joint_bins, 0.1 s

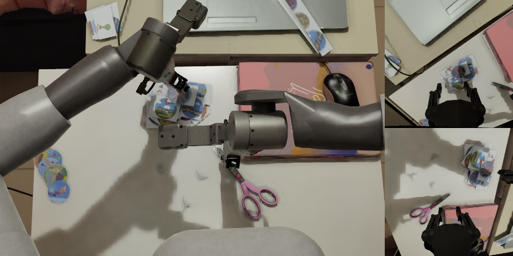R joints 85 27 -107 -114 70 68 2, 298 -18 90, 8 12 -99, 100 1 9, 34. L joints -63 30 73 -89 -144 64 80, 433 94 91, 12 -5 -99, -51 -86 -2, 56. Camera 121 49 1098, 21 0 -98, -2 -100 0

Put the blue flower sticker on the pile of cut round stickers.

139 112 116 135 135 121 134 119 119 122 141 137 124 128 120 197
